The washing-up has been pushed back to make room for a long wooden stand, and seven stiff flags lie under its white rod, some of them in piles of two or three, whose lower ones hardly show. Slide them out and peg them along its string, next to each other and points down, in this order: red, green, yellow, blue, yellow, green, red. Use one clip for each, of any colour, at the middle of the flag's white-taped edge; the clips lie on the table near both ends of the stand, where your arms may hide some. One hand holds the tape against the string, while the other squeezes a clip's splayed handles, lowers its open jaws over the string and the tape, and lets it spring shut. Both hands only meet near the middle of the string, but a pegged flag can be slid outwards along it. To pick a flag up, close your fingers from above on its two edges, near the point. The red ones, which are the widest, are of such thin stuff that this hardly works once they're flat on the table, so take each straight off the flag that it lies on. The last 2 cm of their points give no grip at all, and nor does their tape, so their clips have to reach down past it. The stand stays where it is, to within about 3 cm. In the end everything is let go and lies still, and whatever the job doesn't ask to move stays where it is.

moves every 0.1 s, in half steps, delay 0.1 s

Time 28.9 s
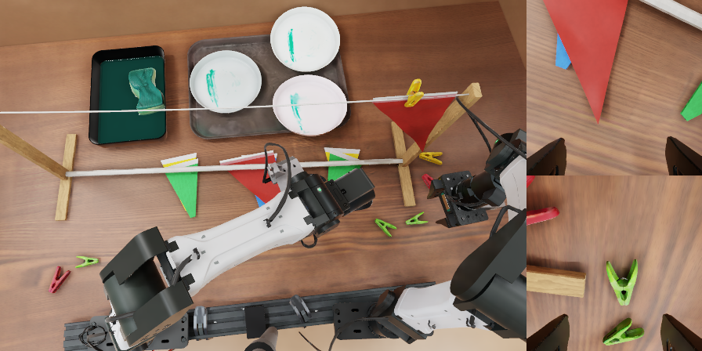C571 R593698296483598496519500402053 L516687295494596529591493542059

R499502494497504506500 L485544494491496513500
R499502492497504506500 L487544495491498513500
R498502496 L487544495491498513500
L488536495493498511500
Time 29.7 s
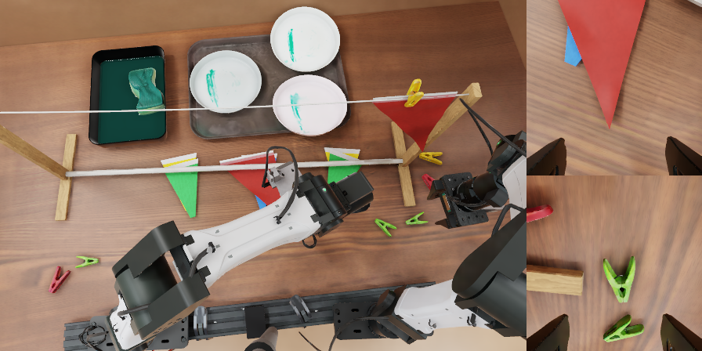C571 R592698295480598496517499401053 L514692294488596525590500544059

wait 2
R502508498500498500500 L498508504496500500500
R502516498500494500500 L495514508492500497500
R506538499500486498500 L491530513483500490500
R504558498500478498500 L488544515473500485500
R499564490498480500500 L490554517466502480500
R488560479494482503500 L495556513464504480500
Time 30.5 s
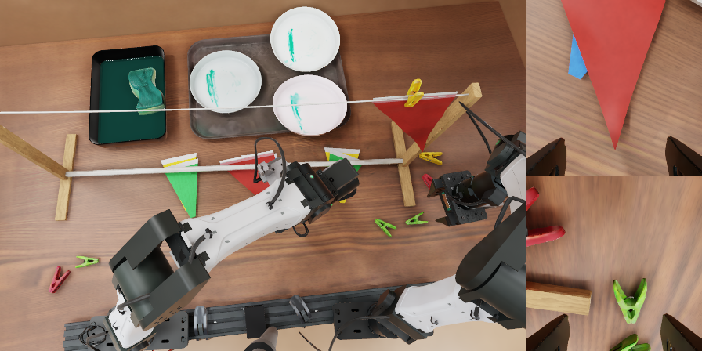C571 R594703298481598497521501402053 L510697297491598517588500548059

R488542479494488501500 L502542502470506481500
R490530481496490502500 L511534495478508484500
R490524481496492500500 L515528494483508486500
R490524481496494500500 L515526496489508489500
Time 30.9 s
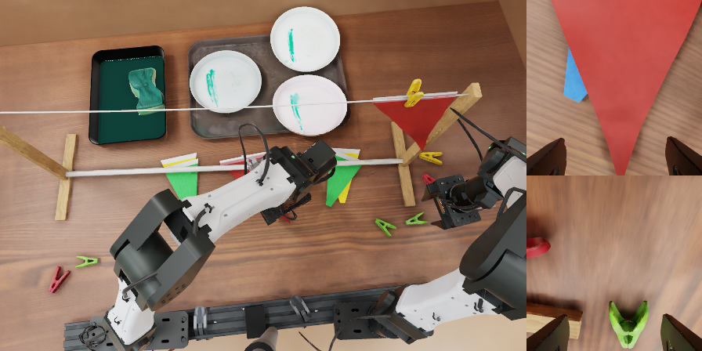C571 R594708297481598496524501403053 L508705300497600503587501550059

R490524481494494501500 L511526495493506491500
R490522481494494501500 L511520495495506493500
R490522483494494501500 L508518497496506496500
R492518483496494500500 L508512499496506496500
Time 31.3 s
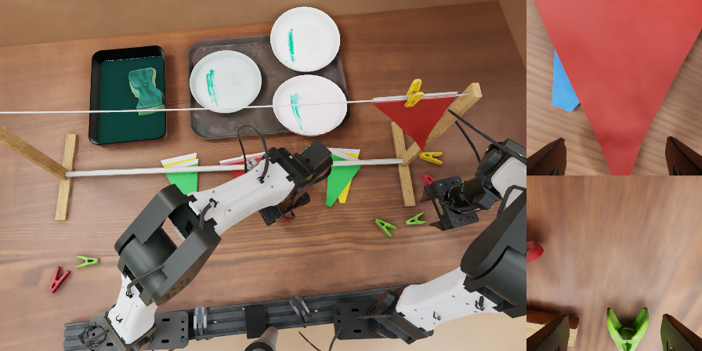C571 R594709297480598496525501403053 L508709299499600500587501549059

R490520483496494500500 L508510499498504496500
R490522483496494500500 L510510499499504494500
R490520481494496499500 L510512499499504494500
R488518481494494501500 L508514497498504496500
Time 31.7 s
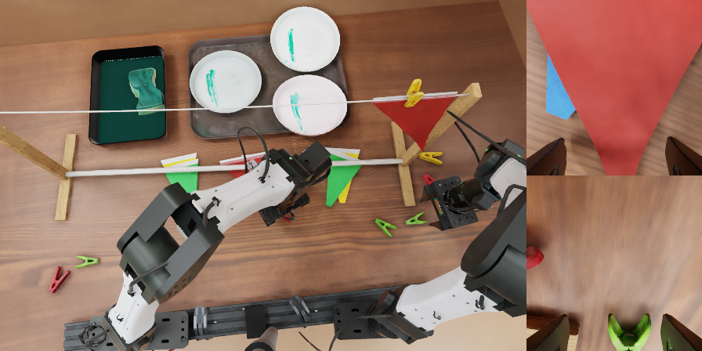C571 R594710297481598496525501403053 L508711299499600500588501548059

R490516481494494499500 L508510499
R490516483496494500500 L508506499
R490516483496496500500 L510502499
R490514481494496499500 L510502499
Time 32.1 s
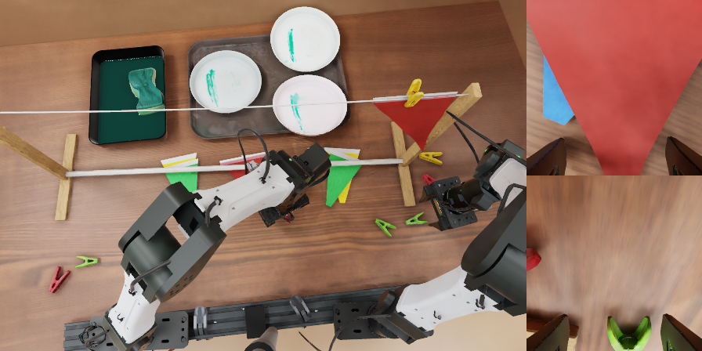C571 R594711297480598496525501403053 L508712299499600499588501548059

R492510485496496500500 L510502499
R499506492 L510502499
R500502496 L510502499
L510502499
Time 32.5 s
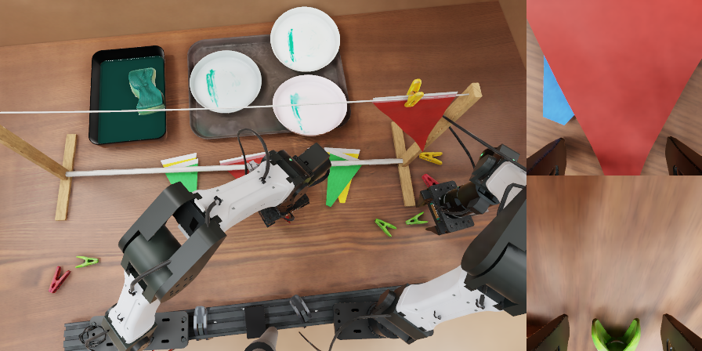C571 R593712295480598494526500403053 L508712299499600499588501548059

L510502499
L510502499
L508502499
L508502499
L510502499
R500498502500500500460 L510502499498504496463
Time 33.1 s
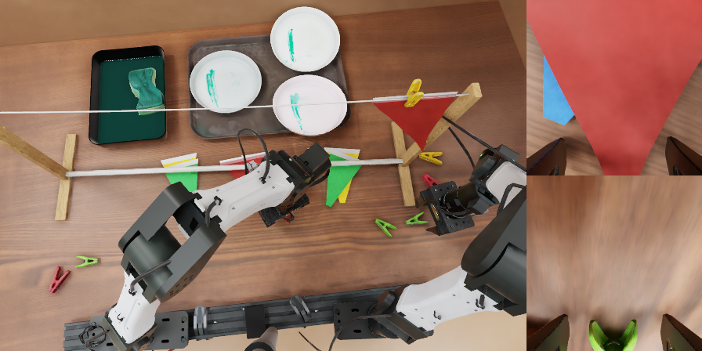C571 R593712295480598494526499404053 L508712299499600499588501548059

R500498502500500500460 L508502499498504496463
R500498502500500500468 L504502496498502498482
R500498500500500500486 L502502496498502500487
R500498502500500500489 L502502496498500500487
